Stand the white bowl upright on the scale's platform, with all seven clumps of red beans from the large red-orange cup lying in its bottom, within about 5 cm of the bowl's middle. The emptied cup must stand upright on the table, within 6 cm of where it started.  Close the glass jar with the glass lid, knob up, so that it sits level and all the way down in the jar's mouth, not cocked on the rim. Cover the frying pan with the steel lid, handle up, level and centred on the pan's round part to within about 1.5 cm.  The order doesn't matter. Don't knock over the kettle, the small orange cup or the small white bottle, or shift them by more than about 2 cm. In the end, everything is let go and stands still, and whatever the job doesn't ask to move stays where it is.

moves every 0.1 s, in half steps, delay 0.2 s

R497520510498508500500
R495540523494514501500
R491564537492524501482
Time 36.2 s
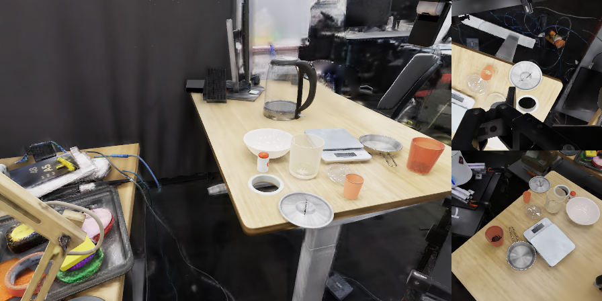C529 R560512325495599509416501445089e670441265

R486580550488530502482
R484582550486532502485
R482584551486532502482
R480584551486534502486
R480586549486534502491
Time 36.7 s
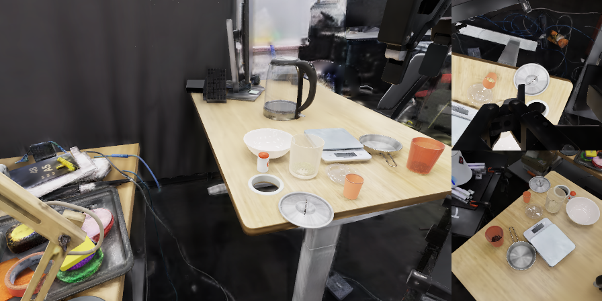C529 R559523331496600506410499456068e663436267

R483564537488526502500
R483564537488526502488
R481566539488528504488
R477576543488532504488
R484560534490524501500
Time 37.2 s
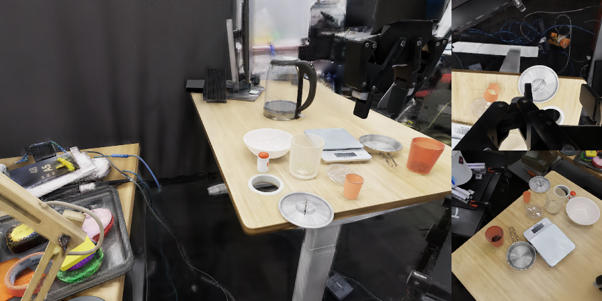C529 R557536339497600499404497472053e651429275

R484566534488526502489
R481570539488528502489
R476576545486532502492
R478558535488524502500
R475562538488526502500
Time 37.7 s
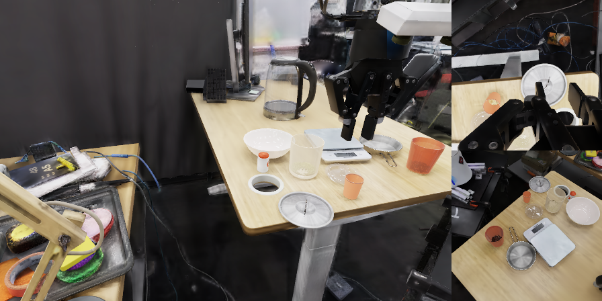C529 R555547345496600495401495486033e641425284

R473566542488528502500
R472576548486532502500
R477560537488524502500
R475566540488526500500
R473570542488528500500
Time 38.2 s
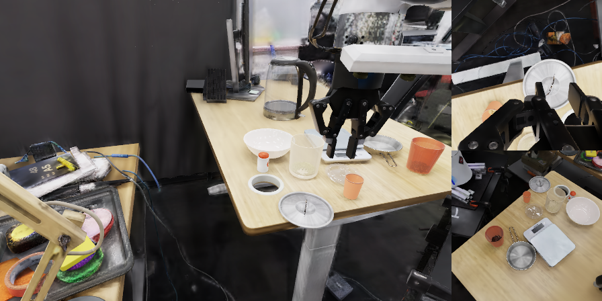C529 R553561352495599489400495503033e628424299

R474578548486532500500
R479562539488524500500
R479564539488524500500
R478560535490524499500
R478556533492524501500
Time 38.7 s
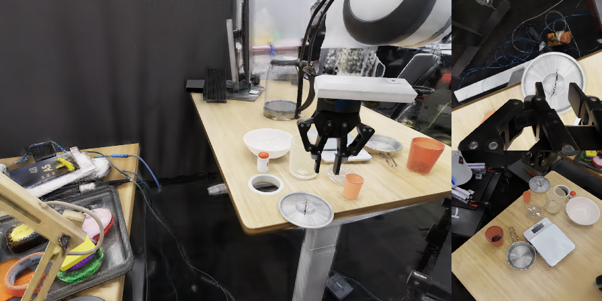C529 R551573358494598484402497517033e618426314

R482552531492522501500
R483542526494518501500
R487534524494516501500
R486528520496514501500
R488522516496514501500
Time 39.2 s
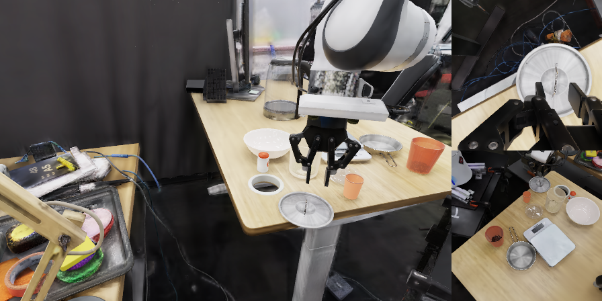C529 R549582362493598480404498527033e612430325

R490520513496512501500
R492520513496512501500
R492520515496512501500
R494516513498512500500
R494510513498510500500
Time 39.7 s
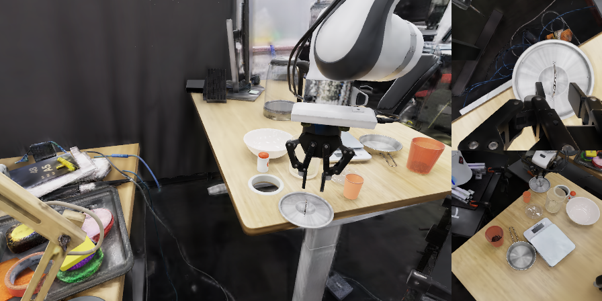C529 R548587364492597478405500532033e609433330

R493506509498508500500
R493502509500506500500
R495500509
R497498506
R497498506
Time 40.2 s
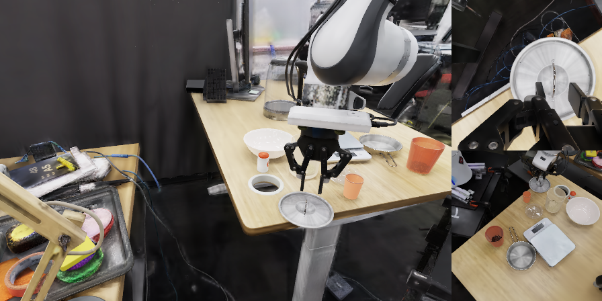C529 R548589365492597478406500535033e607434332

R499500504
hold
hold
hold
hold
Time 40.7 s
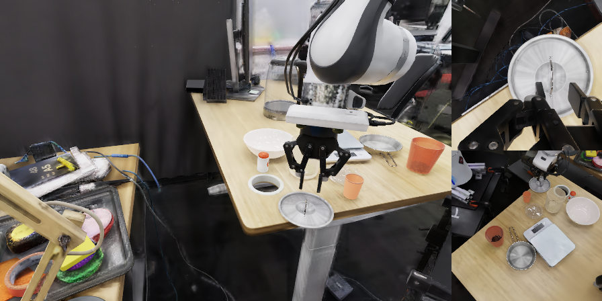C529 R548589366492597478407500536033e607435332

R495518495500496502500
R493538489500492502500
R492548485498492500500
R492552483498492500500
R492546487498492502500
R493538493500492502500
R493524495500494502500
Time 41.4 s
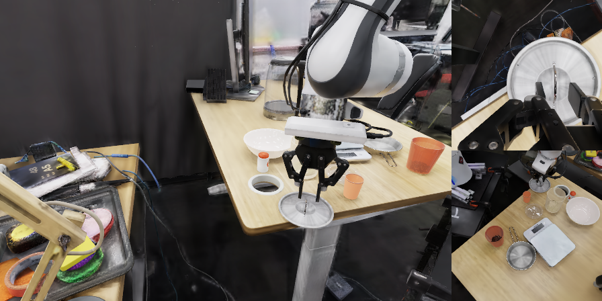C529 R547595364492597477407501536033e604437336

R494512497
R494502497
R496498499
R498496498500494502466
R498498498500496502466
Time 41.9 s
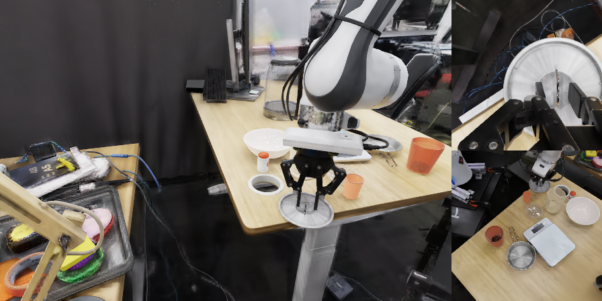C529 R547599363492597477406501535033e602440339

R499498496500496500470
R499498496500498500480
R500498498500500500490
hold
hold
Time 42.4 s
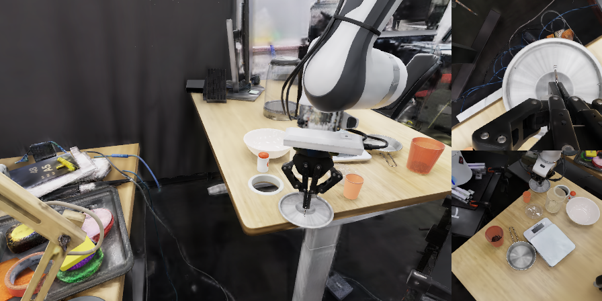C529 R546599363492597477406500533004e602440338

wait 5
R502476500
R502454500
R514416502500494500496
R528384500500486500496
R557364507502474500496
R582356514504464501496
R611368530506456499496
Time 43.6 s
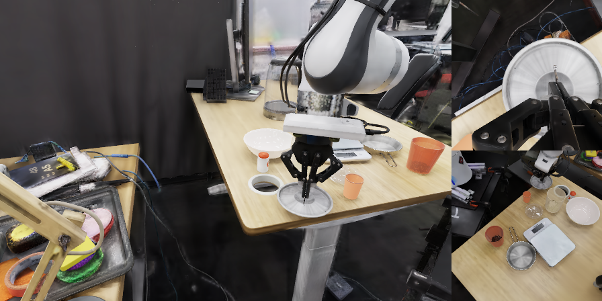C529 R545590365492597477404499530004e606436333

R627384544508452499496
R626416554508456497496
R616442558505460495496
R604460557503464494496
R574478539501474494496
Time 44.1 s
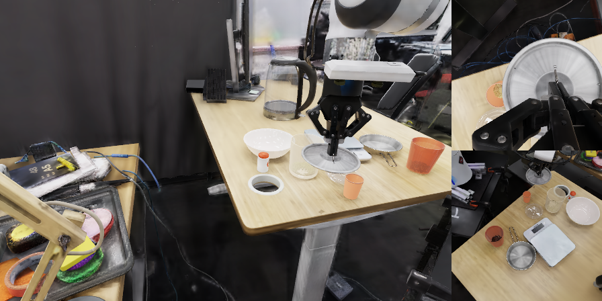C529 R560569373494598479400495505004e620427318

R566488546501476494496
R566492556501476494496
R571492569501474494496
R558494559499480494496
R557502565499480494496
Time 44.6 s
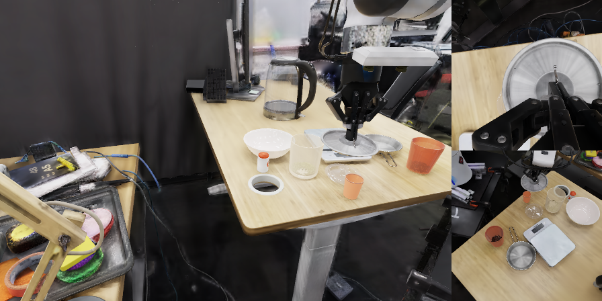C529 R573565381498598481401496490004e624426316

R558510571497478494496
R563516581497476494496
R553516566497480492496
R555520570497480492496
R556522572497478492496
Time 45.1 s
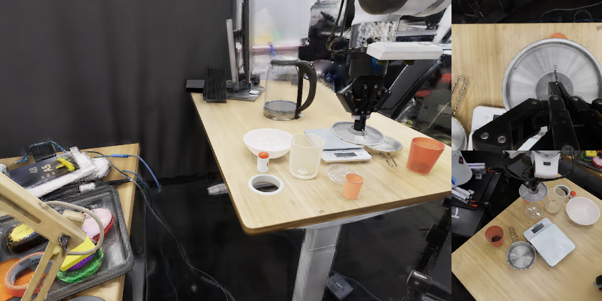C529 R582565392500598482402496478004e624426321

R561524581497476494496
R553520566497482494496
R555524570497480494496
R558528573497478492496
R563532581497474492496
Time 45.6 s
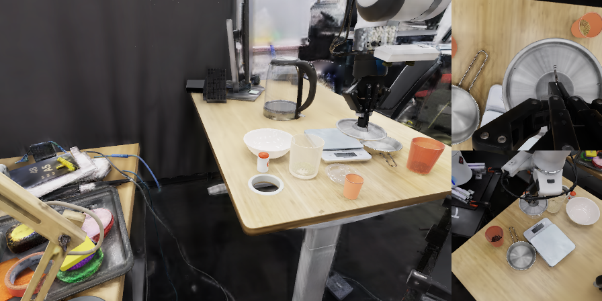C529 R590568403501598482405496468004e624429329

R553528566497480492496
R557532567497478492496
R560534571499476494496
R567536580499472494496
R555530566499478494496
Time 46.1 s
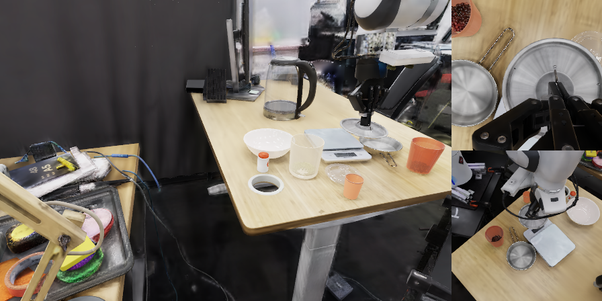C529 R597572414504598483410496457004e623432337

R559534569501476494496
R560540571501472494496
R566544578503468494496
R555538566501476496496
R555540564503476496496
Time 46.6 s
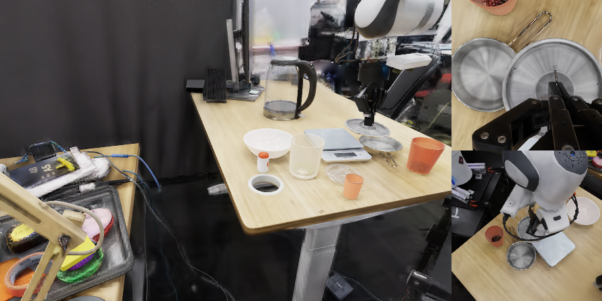C529 R606576424506598484416496445004e624436344

R550538558503476496496
R550538556503476496496
R545534551503478494496
R542532545503480494496
R535526536503484494496
